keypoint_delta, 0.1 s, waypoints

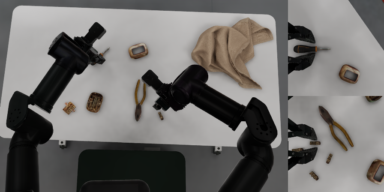R 75 1278 232, -13 99 11, 68 0 73, 25. L -191 1278 435, 23 94 23, 71 0 -70, 32. Camera 1291, 0 98 20, 100 0 0

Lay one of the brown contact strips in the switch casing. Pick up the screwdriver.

R500504499503499502497499495 L502502498497501503504501497
